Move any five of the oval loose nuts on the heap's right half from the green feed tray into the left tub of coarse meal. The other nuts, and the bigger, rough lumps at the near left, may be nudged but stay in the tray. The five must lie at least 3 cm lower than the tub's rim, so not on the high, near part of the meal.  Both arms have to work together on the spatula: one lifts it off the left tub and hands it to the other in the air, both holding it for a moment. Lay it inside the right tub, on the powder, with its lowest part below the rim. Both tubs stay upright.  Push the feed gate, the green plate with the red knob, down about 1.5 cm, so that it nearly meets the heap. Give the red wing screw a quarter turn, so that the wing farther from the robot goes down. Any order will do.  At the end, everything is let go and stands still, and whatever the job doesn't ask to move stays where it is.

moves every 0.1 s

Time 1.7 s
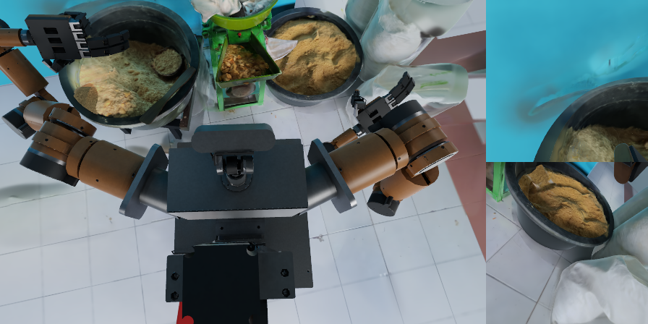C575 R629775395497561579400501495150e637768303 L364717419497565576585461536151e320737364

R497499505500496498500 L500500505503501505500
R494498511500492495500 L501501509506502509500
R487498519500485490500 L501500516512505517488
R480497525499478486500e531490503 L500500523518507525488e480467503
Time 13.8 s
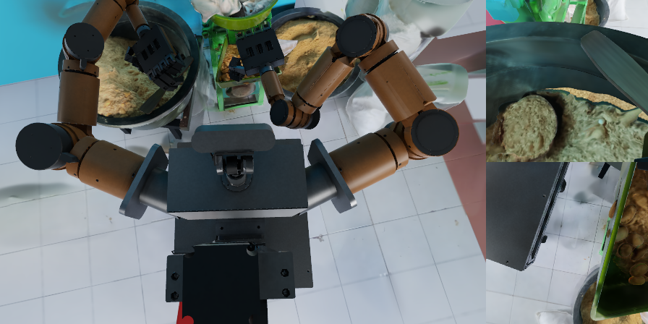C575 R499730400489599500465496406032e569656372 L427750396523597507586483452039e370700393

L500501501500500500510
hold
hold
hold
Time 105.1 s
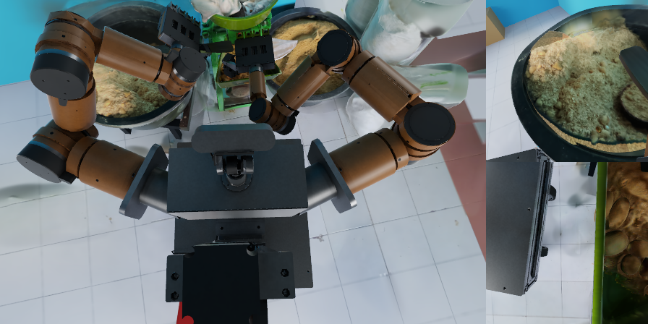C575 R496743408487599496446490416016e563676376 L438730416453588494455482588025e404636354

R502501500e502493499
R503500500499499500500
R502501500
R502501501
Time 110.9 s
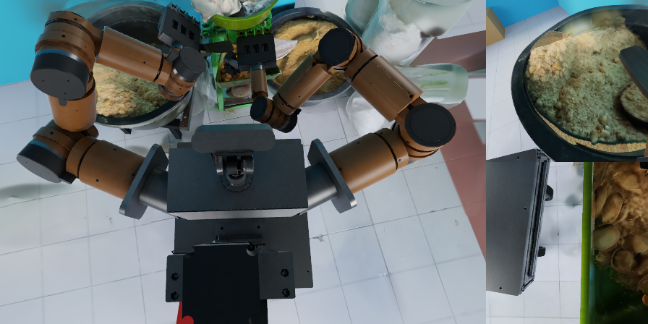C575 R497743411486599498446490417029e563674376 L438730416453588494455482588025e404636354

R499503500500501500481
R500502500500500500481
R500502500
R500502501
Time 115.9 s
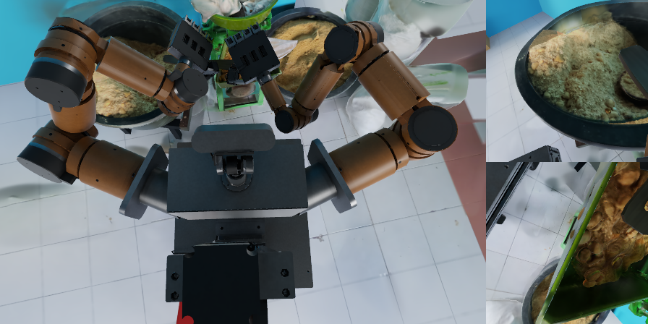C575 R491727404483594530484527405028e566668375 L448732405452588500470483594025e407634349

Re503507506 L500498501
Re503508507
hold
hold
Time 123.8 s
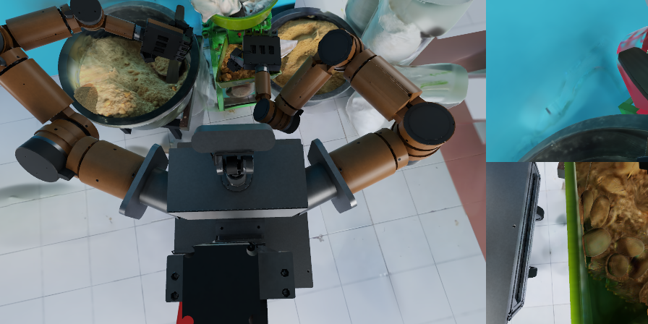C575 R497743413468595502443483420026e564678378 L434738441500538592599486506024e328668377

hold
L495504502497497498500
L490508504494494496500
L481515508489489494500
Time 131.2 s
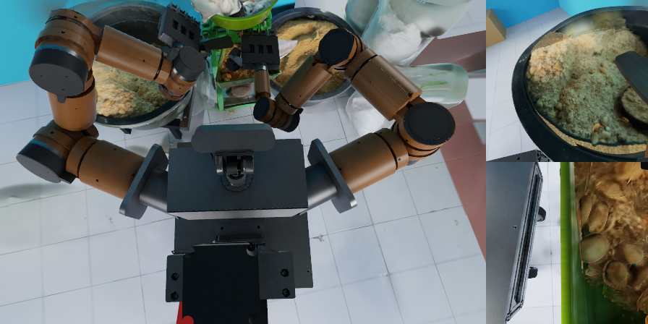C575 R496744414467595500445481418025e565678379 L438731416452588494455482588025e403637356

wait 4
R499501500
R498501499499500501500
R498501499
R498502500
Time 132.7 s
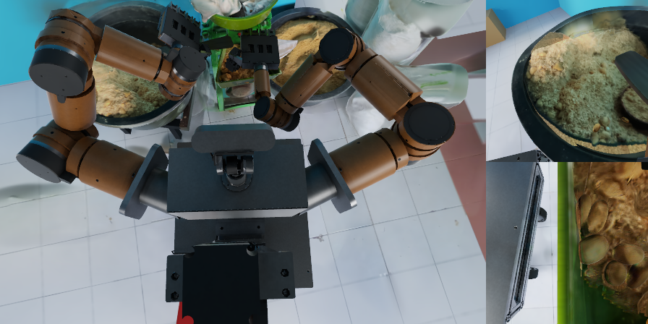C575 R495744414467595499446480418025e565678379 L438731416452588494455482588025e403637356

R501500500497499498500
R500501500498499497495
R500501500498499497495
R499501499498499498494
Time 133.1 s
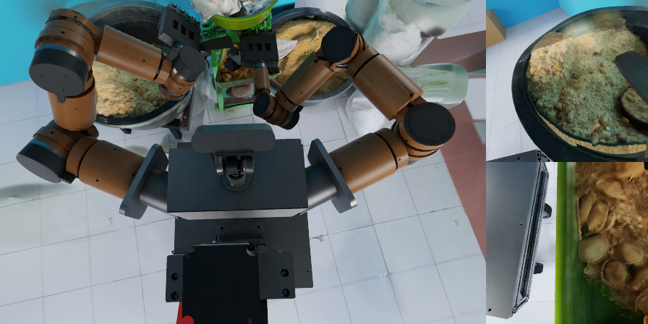C575 R495745413471596495446479418017e566676379 L438731416452588494455482588025e403637356

R500501500499500497494
R500501500500500498495
hold
R499501500
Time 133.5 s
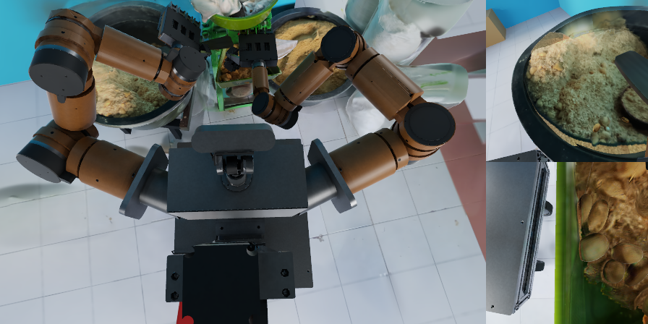C575 R495745413474596494446480418008e565676379 L438731416452588494455482588025e403637357

hold
hold
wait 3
R499497500504500499500 L498500503
R499494500508501499500 L495500506499501499500
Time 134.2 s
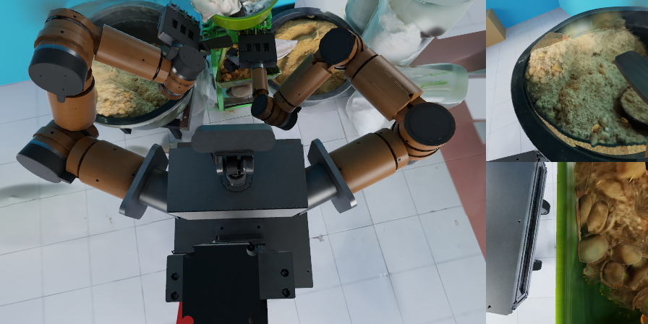C575 R495744414474597499445484418008e563677377 L437730417453588494456483588025e402636357

R496495501513501500500 L492501509498502499500
R493496503517500500500 L490501511497503500500
R492496505517498500500 L491500509497502500500
R492495508517496500500 L494500507498501499500
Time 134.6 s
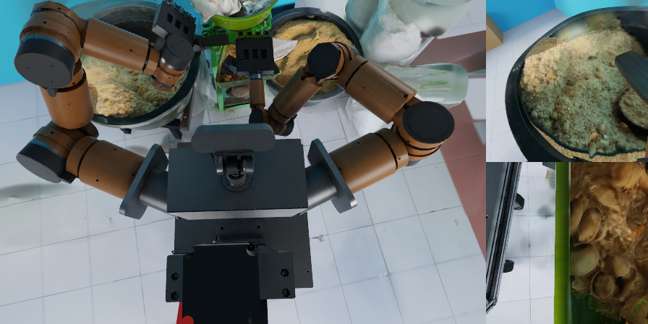C575 R492741416472593522447505415008e557683372 L434731421453588492459486590025e395635360

R491497510516493500500e497520500 L497500504e497496497
R490498512514491500500e503519505 Le502497494
R494501511510493500500
R496501509508493500500
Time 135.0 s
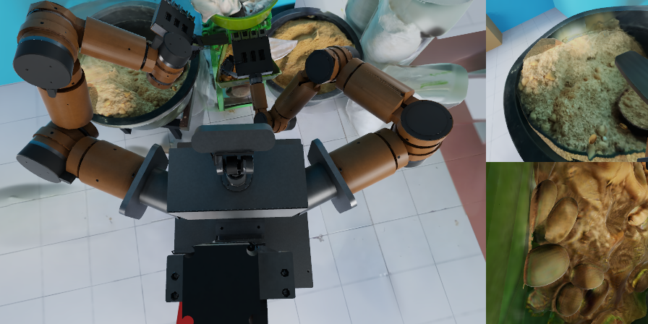C575 R488741420467587536457521412008e557690373 L433731422453588492459487590025e394634359

R498501505504496499500
R500501502
hold
hold
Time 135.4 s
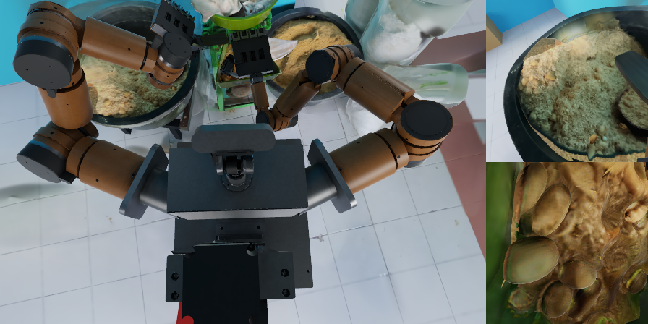C575 R488741421468587538459523412008e558690373 L433731422453588492459487590025e394634359

hold
R501500499499500501500
R502501499
R502501500498501500500
R502501499
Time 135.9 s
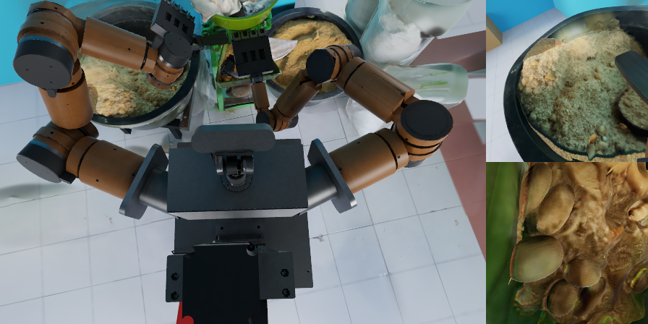C575 R488741420467587536459521411008e558690374 L433731422453588492459487590025e394634359

R501500499498500500500e505505506
R501500499e506505507
R503501499498501501500
R503501498
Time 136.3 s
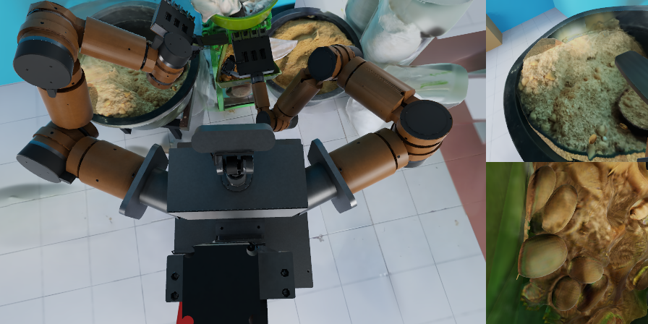C575 R489741420468588534458519411008e560691376 L433731422453588492459487590025e394634359

R502501499498501501500
R502501499
R502500499498500500500
R502500499497500500500
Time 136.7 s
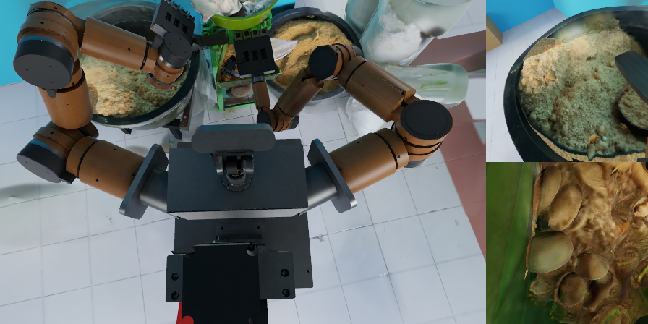C575 R490742419468589532457516411008e560690376 L433731422453588492459487590025e394634359

R502500499e505503506
R502500499498500500500e505505505
R502501499
R502500499498501501500
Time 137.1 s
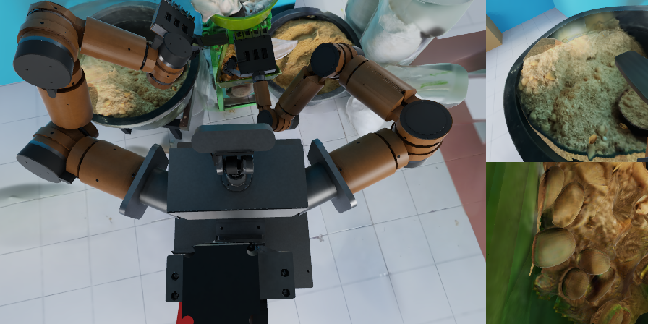C575 R490742419468590529457514411008e562691378 L433731422453588492459487590025e394634359

R502501498
hold
R501500499498500500500
R502500499
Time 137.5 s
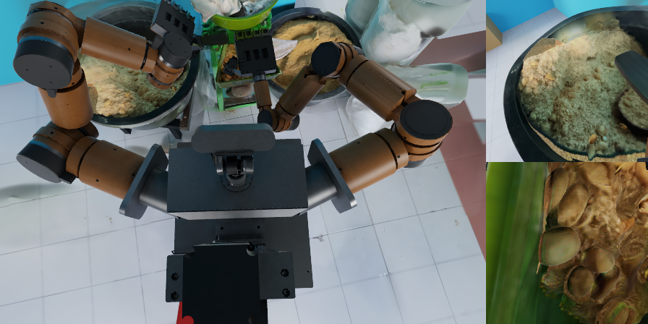C575 R491742419468591528457512411008e562690378 L433731422453588492459487590025e394634359

R502500499498501500500
R502501499
R502500499498500500500
R502500499
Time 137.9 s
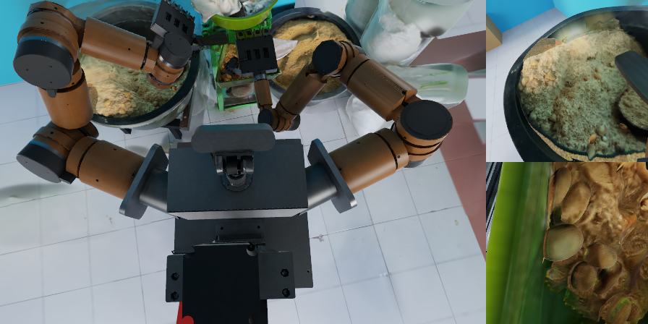C575 R492743418469592526456510411008e563690379 L433731422453588492459487590025e394634359

Re503503504
R501501499498500500500e504503504
R502502499
R502500499498501499500
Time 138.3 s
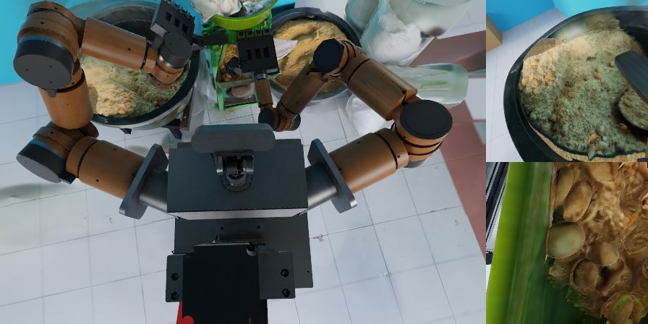C575 R493743418470592524456508411008e564690380 L433731422453588492459487590025e394634359

R502500498
R502500498498500500500
R502501499
hold
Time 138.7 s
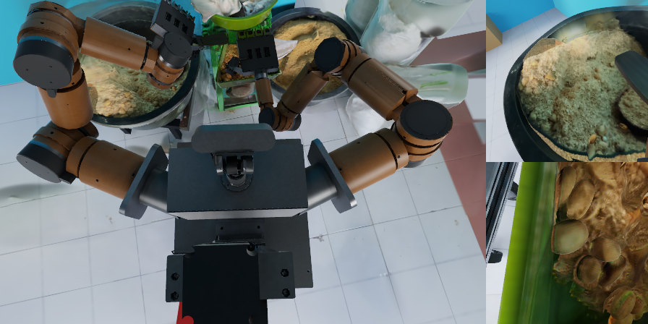C575 R493743418471593522455507411008e564689380 L433731422453588492459487590025e394634359

R501500499499500500500
R502500498498501500500
R502500499498501500500
R502500499498500500500
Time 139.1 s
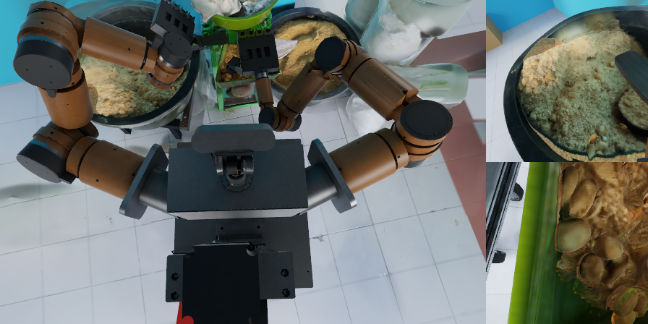C575 R494743417471594520455505411008e565689381 L433731422453588492459487590025e394634359

R502501499
hold
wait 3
R498497499501500499500
R497495499502500498500
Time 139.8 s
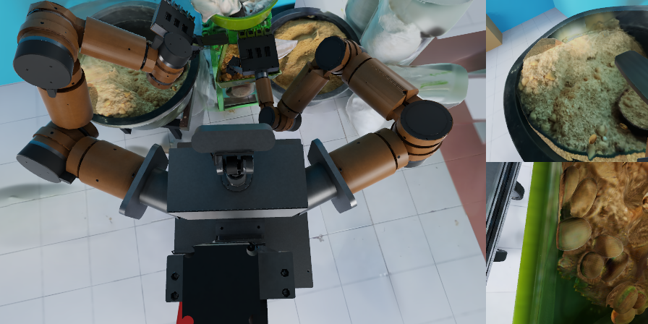C575 R494743417473594520455506411008e565688381 L433731422453588492459487590025e394634359

R498497497499501500500
R500499495496502501500
R502499492494503500512
R503499491493503499512
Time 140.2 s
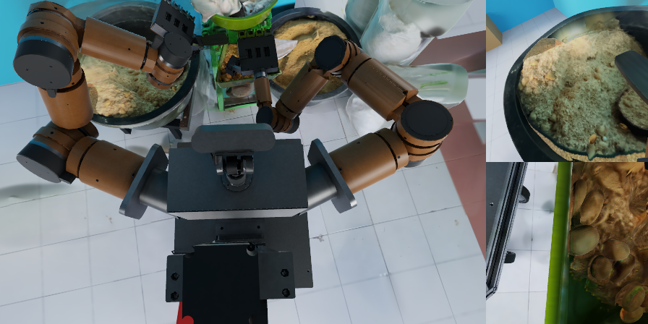C575 R495742415474595516452502412017e564687380 L433731422453588492459487590025e394634359

R504500492492501498511
R505502493491500496508
R504502496493500497500
R502501498495500498500
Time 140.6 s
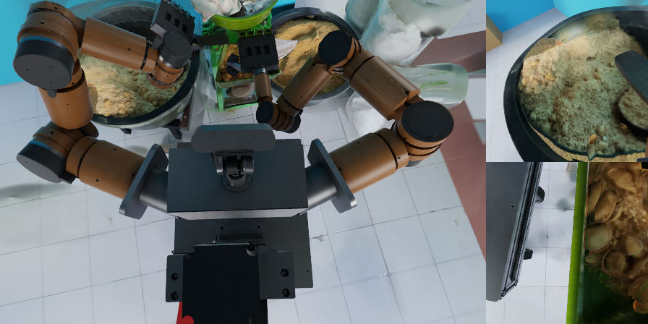C575 R496743412480598505451494413028e566683381 L433731422453588492459487590025e394634359

Re500492499
Re499494498
hold
hold
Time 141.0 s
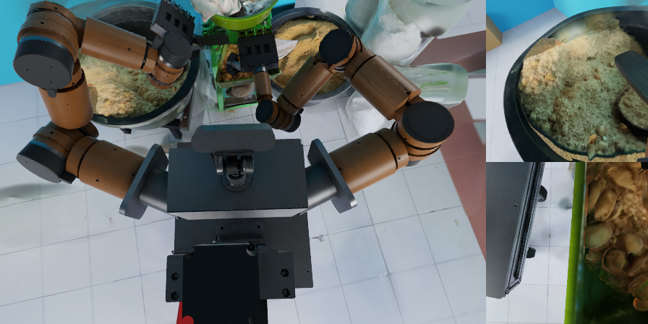C575 R497743412481598503451493413028e566681381 L433731422453588492459487590025e394634359

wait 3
R499500501
R498501502
R499502501500500500494
R500502500500500500494
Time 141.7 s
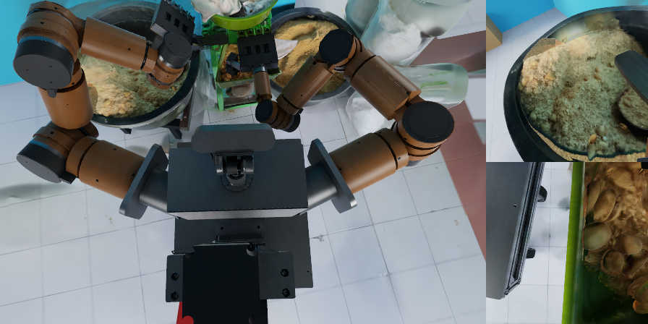C575 R496744412481598503451493413022e566682381 L433731422453588492459487590025e394634359

R500502500500500500495
R500502500500500500495
R500502500500500500494
R499502500500500500495
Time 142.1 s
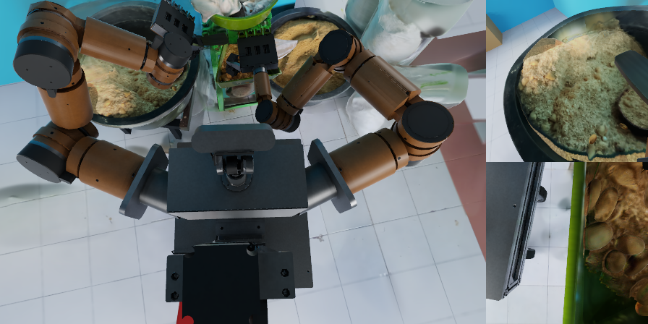C575 R496744412480598503451493413011e566682381 L433731422453588492459487590025e394634359

Re499496498
Re500495499
hold
hold
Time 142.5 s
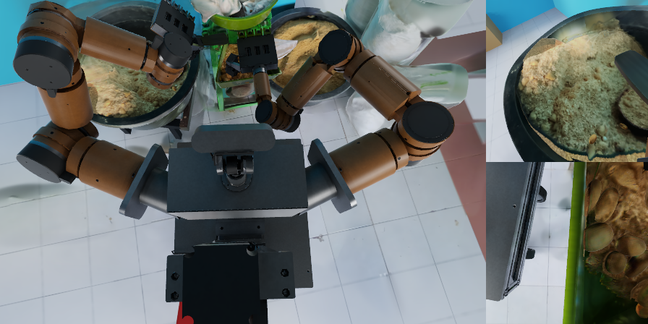C575 R496745412480598503451493413011e565681380 L433731422453588492459487590025e394634359

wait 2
R500500501
R501499501
R501498500
R500497500501500500500
R500495500503500500500
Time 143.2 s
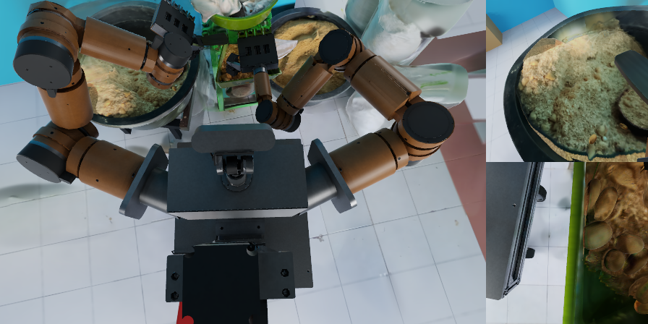C575 R497744413480598504451494413011e565681380 L433731422453588492459487590025e394634359

R500493499504500499500
R500496499
hold
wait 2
R500501499499499500511
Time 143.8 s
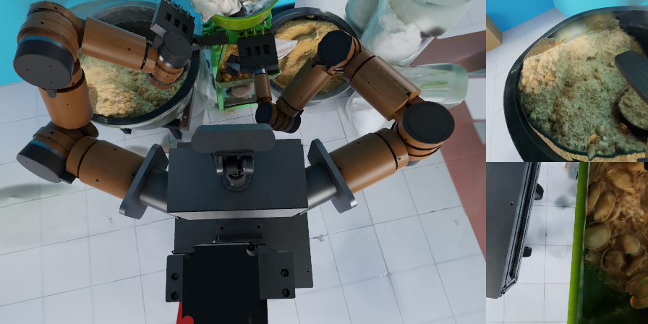C575 R497742412481598507451497413011e564681379 L433731422453588492459487590025e394634359

R500502498498499500511
R500502499498500501509
R499502500499499501506
R500503502
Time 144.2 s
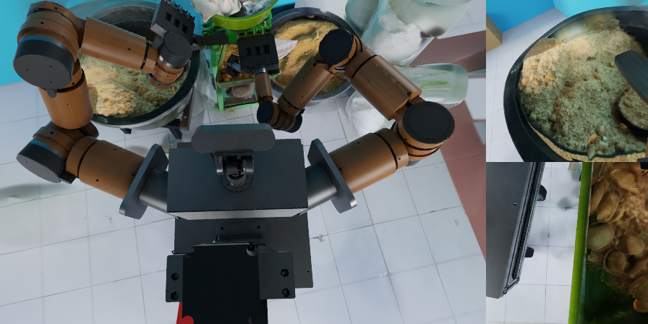C575 R496743412480598505452495412028e566680380 L433731422453588492459487590025e394634359

R501503503
R501502503
R502502503
R502502503501499499500
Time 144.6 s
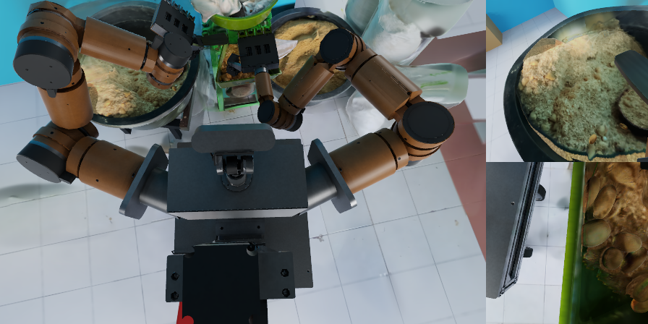C575 R497744413480598505453495412027e566681381 L433731422453588492459487590025e394634359

R501501504
R501501502
hold
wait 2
R501499501502502497500
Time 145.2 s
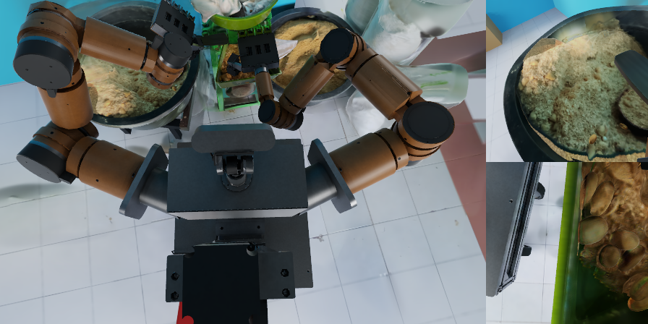C575 R497744414482598506453497412027e566681381 L433731422453588492459487590025e394634359

R502499501503504495500
R502499501504504496500
R502499501504504496500
R502500501503504497500
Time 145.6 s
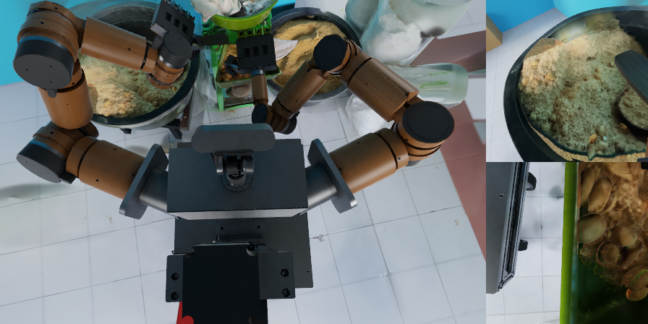C575 R498744414488599512448504415027e562682377 L433731422453588492459487590025e394634359

R503501502502504498500
R503501502502503498500
R503500502502502498500
R503500501
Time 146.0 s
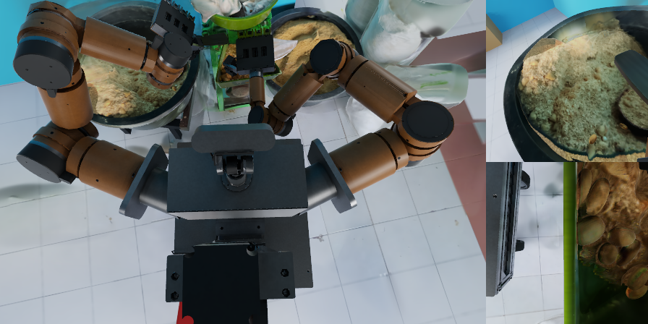C575 R498743415490598516444508417027e559684375 L433731422453588492459487590025e394634359

R500500500500500500500
hold
R500497497
R499496497
R499498499
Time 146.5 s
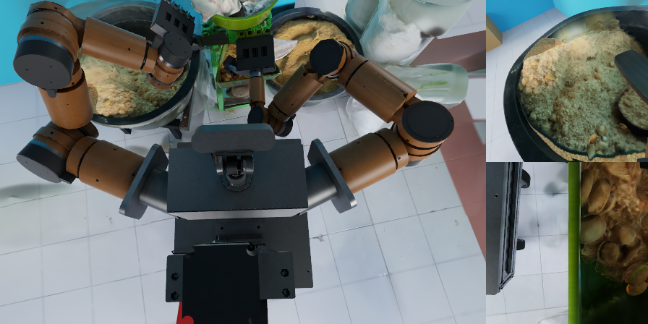C575 R499742414491598516444509418028e559683374 L433731422453588492459487590025e394634359

hold
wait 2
R499500500501501499500
R499501500502502498500
R499501500
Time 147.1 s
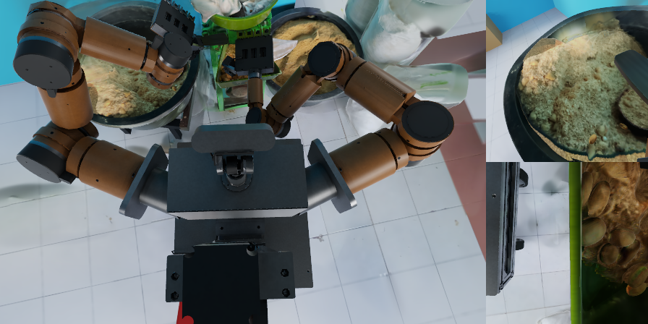C575 R499742414493598518443510419028e558684373 L433731422453588492459487590025e394634359

R499501501501502498500
hold
R500501500
R500500500
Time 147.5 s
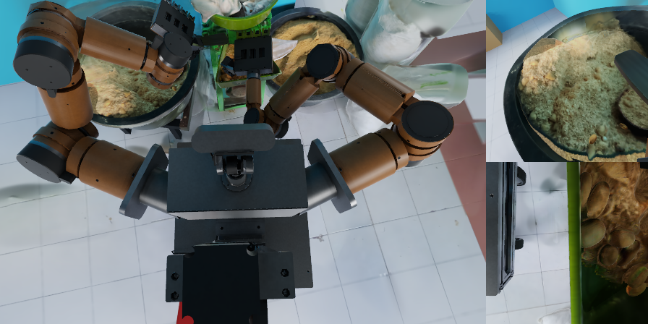C575 R499743415494598519442512420028e557685372 L433731422453588492459487590025e394634359

R500500500
hold
hold
hold
R500501500
hold
hold
hold
hold
hold
hold
hold
R500501500
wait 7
R500499500
R501498500
hold
hold
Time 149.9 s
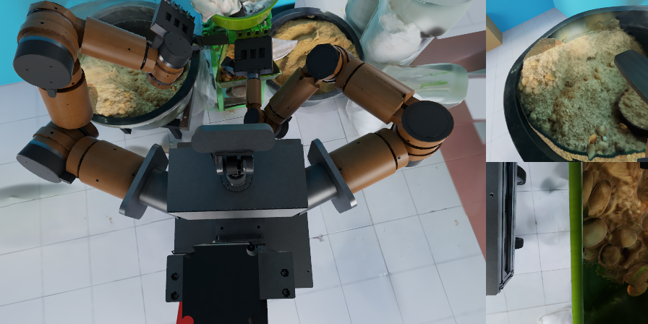C575 R499743415495598519442512420028e557685372 L433731422453588492459487590025e394634359

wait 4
R500501501
R501502501
R501502501
R501502501
R501501501
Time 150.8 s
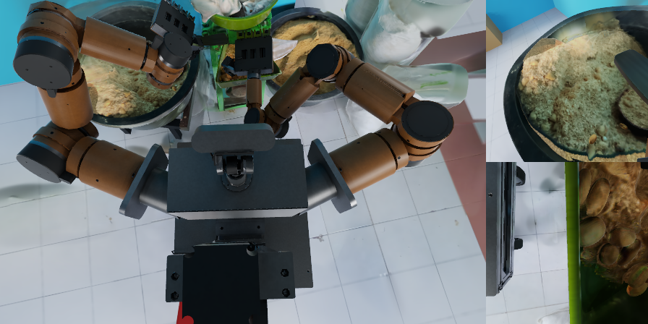C575 R499743415494598519442512420027e557685372 L433731422453588492459487590025e394634359

R501501502
R501501502
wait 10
R500499499
R499498499
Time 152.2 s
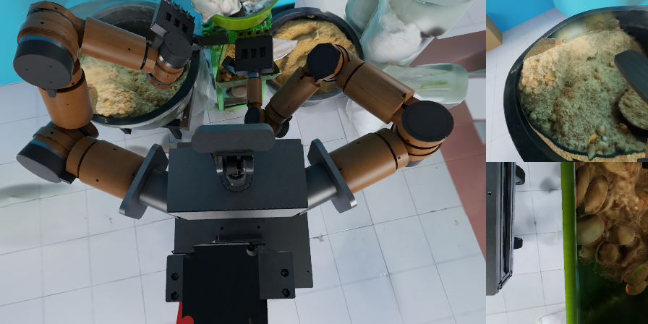C575 R499743415495598519442512420027e557685373 L433731422453588492459487590025e394634359

hold
hold
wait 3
R500502500499500500495
R499503499499500500495
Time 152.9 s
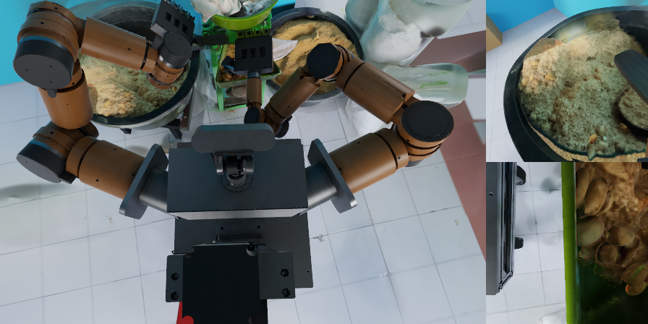C575 R499743415495598518442512420022e557685373 L433731422453588492459487590025e394634359

R499503499499500500494
R500502499498500500495
R500501500498500500494
R500501500499500500495
